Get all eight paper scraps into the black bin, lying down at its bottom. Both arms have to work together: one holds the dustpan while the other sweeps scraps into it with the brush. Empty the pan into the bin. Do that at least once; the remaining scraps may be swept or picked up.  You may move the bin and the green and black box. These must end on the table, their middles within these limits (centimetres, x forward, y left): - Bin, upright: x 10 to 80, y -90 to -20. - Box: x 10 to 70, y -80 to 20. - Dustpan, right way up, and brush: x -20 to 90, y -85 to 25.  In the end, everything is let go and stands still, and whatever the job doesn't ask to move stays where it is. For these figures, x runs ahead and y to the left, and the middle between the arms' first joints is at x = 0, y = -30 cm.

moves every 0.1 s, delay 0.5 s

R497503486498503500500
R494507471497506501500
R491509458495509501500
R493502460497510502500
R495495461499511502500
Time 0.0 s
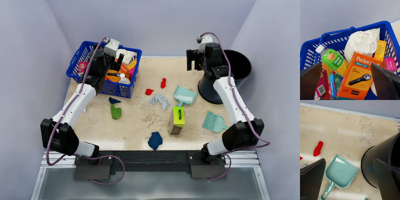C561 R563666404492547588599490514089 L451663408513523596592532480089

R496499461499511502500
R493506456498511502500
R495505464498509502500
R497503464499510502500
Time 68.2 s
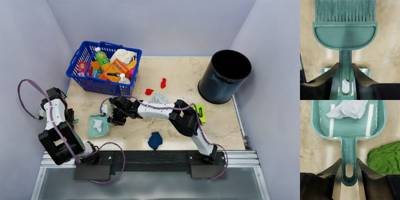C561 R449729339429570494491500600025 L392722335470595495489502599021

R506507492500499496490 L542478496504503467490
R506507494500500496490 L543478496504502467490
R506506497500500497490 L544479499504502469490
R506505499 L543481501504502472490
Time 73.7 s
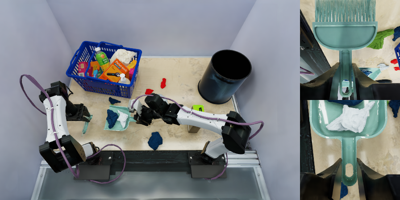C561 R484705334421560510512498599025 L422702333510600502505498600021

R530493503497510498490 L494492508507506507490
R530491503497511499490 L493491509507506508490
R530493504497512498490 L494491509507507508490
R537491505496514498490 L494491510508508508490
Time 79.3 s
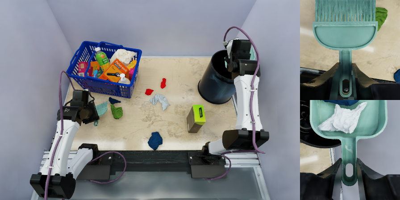C561 R611655379553561559577436497025 L432705337499590544595487529021

R500494514478497477490 L507502524514513504490
R499495515478497477490 L509502525514513503490
R498495516478496477490 L510502525514514503490
R497495516479496477490 L509502526515514502490
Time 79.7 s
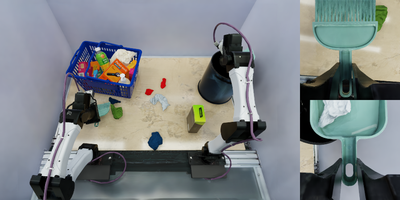C561 R610652381562559552562423514025 L432709337500588548598490518021

R497495517479496477490 L510501526515514502490
R496497517481496477490 L510500526515514502490
R496498517482496478490 L511498526515513502490
R496499514485497481490 L510497524514511501490
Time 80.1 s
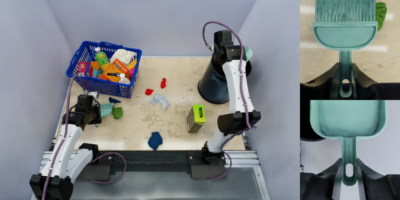C561 R609651384569557545546418533025 L433712339503586551600494506021

R496502513487498484490 L509497522513508500490
R496506513489498486490 L508496520512507500490
R495510514489498487490 L507497519511506500490
R494512514489498487490 L508497518511506500490
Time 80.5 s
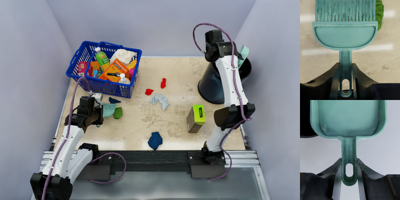C561 R607650387576552540529419550025 L435716340507584553600497493021

R495509514492499489490 L507496518510505499490
R496506513496500491490 L506494517510504499490
R497505512498501493490 L505491518510502498490
R498506512499501494490 L505491517510501498490
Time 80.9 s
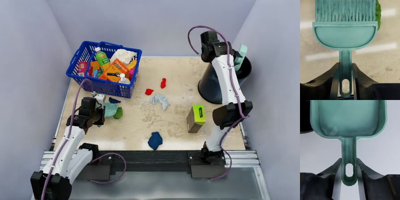C561 R606650389580547538518422560025 L436718341509583555599499485021

R498506512499501494490 L505492517509501498490
R498506512499501494490 L505492516509501498490
R498506510499501495490 L504492515508501498490
R498504507499501497490 L504492513507501498490
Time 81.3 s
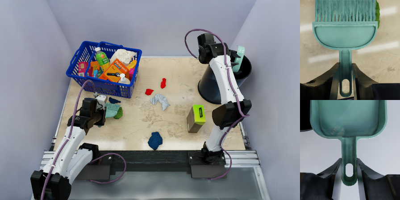C561 R605651389581545537512425565025 L437720342510583555598500482021

R499501503 L503493510506501499490
L502495507504500499490
R501496498 L501498504
R500496498
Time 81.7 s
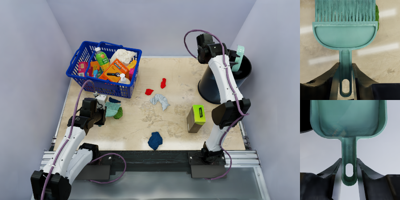C561 R605652391583543536510425566025 L437719343511581557598500481021

R500496498
R500497498 L499502498
R500497498 L499502498
R500499498 L499502498
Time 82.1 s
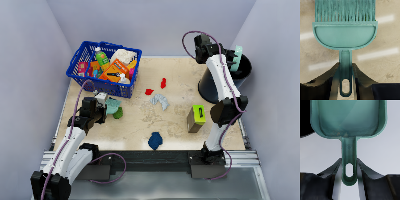C561 R604654393584541535508426567025 L438718346513578562598500480021

R500500498 L499502498
L499501498
hold
hold
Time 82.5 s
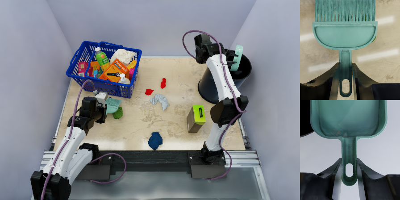C561 R604653393584541536508426566025 L438717346513577563598500480021

hold
R502499496505502507490 L502506510501500500490
R504497492510504514490 L505512522504500499490
R506491489516505519490 L506519528504500499490
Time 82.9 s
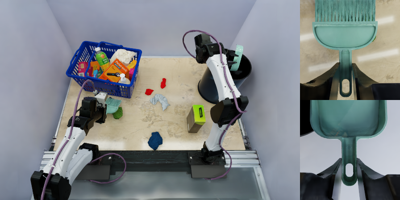C561 R604652392584541535509426566025 L438718346513577562598500480021

R507490488519505522490 L506523530503500500490
R508490483518504523490 L505519526503500500490
R508487477519502523490 L504515523503500500490
R506481467521499524490 L503513517502500500490
R505477460522497524490 L502514511500500500490
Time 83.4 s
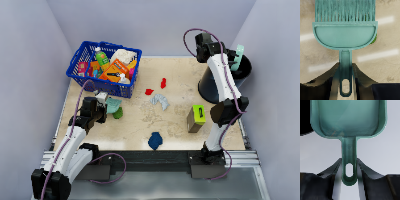C561 R604651391582543537513422562025 L438720348513578562598500480021

R503482456521496524490 L500513502497500501490
R500489459519496524490 L499512493494500502490
R497500477513496520490 L498511489493500502490
R495506481512495520490 L496509481489499503490
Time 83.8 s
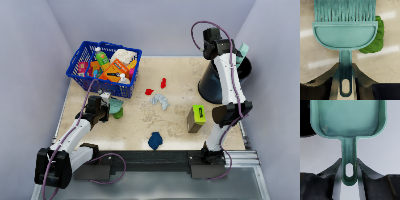C561 R606647387575552541531417548025 L439729353512580558598499480021

R494511479511494521490 L494506474484500504490
R494512481509494518490 L494506472483500504490
R493507476513494520490 L493501467480500505490
R491506474514494521490 L492498464477500506490
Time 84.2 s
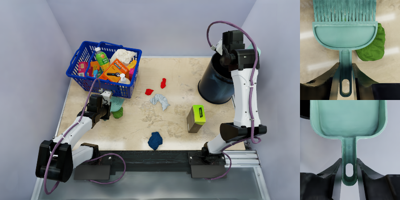C561 R609638370564556553547417531025 L440731356513580559598499480021

R492511481512494519490 L492497465478500506490
R491515482511494519490 L492494465477500506490
R489521484511492519490 L492491465477500506490
R490522488510492519490 L492489467478500506490
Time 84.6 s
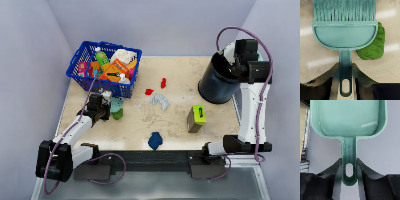C561 R609639360554561558559423525025 L439730354512582555598499480021

R491525489510493518490 L492487468478500506490
R491526494511491516490 L492485469480500506490
R492531496509491515490 L492483471481500506490
R494534500509491513490 L493482474485500505490
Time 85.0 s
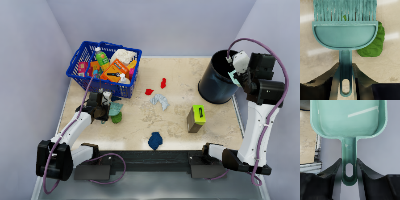C561 R609642347545563563570432519025 L438728348510590543598499480021

R495533505510490511490 L493481476488501505490
R497535507510490510490 L493480478491501504490
R499522513509489507490 L494484484493501504490
R501521514509490506490 L494480490498502503490
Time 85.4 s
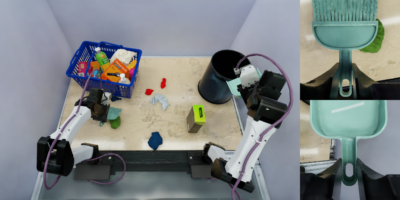C561 R610651336537567564582444511025 L437725342507596526598499480021

R502524515510490505490 L493475495502503502490
R503535511509492507490 L492470499505504501490
R504526511509493505490 L493473500505503501490
R505524514510492504490 L485478502506503500490
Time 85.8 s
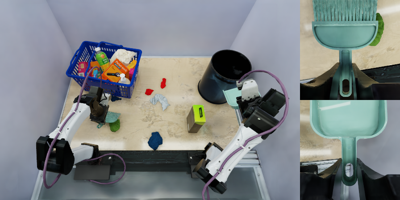C561 R609664329531570565589455506025 L436721336505599516598498480021

R506526515511492504490 L478483503507504499490
R508536513510494506490 L471483505509504498490
R506527513509494504490 L479485505508506499490
R507525515510493504490 L478486505509507499490
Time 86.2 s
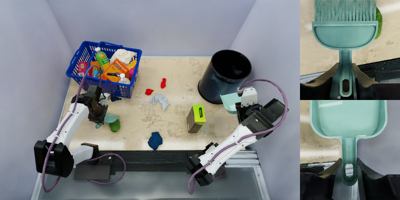C561 R610675327525572565593464505025 L436716335505598518598499478021

R508526515511493503490 L476488506509507498490
R510536513512494505490 L469487508511506497490
R508529513511494504490 L475489507510505498490
R509528515511494504490 L476489508510505499490
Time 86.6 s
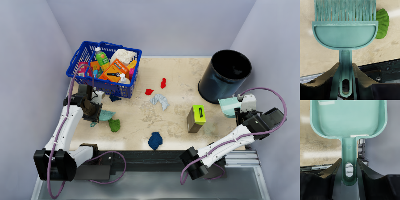C561 R611686326520573565596472503025 L429712336506597524598499479021

R510529516511494504490 L473489507510502499490
R510538515512495506490 L466488507510499499490
R508531513511496505490 L471489507509498500490
R508530513511496504490 L485489508507503500490
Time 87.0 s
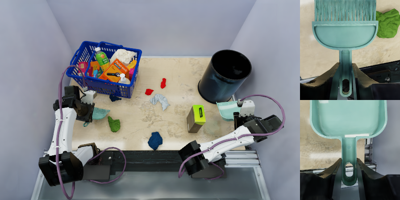C561 R612697325515573566598478501025 L420711337508595530598499479021

R508529513512496503490 L496489510506505500490
R507534512512496505490 L500489509505504500490
R504534511511497505490 L500490508504503500490
R504527512511497502490 L499490508504502500490
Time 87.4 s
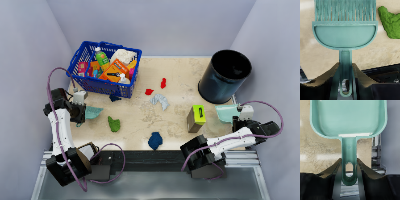C561 R614709326510573567599486501025 L411710336508593536599498483021

R503520512511497499490 L499490507504502500490
R504512512511497498490 L500492506503502500490
R501509512510497499490 L500495503
R498508511510496500490
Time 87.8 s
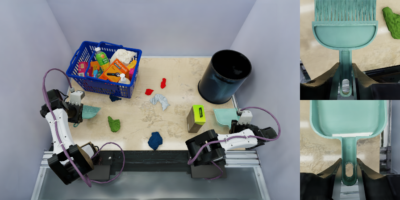C561 R616720325505573568600494499025 L409710337508592538598499482021

R495508511510496501490
R494508511510496502490
R493507510509497502490
R493507510509497502490
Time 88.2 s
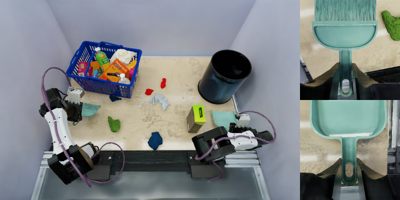C561 R616728325503573568600498498025 L409708339509591541598500480021

R492508508508497502490
R492507507507497502490
R493505507507498502490
R493503506506498502490
